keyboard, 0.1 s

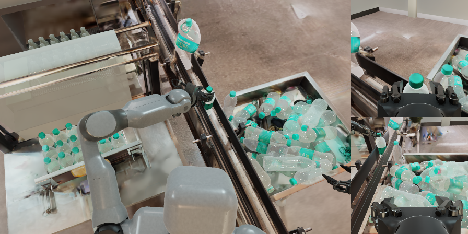R 603 990 378, -35 59 73, 91 3 41, 89. L 159 1048 809, 51 55 66, 79 -1 -61, 60. Camera 1296, 0 85 53, 100 0 0

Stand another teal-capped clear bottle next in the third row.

L> d1 f1 w1 x11
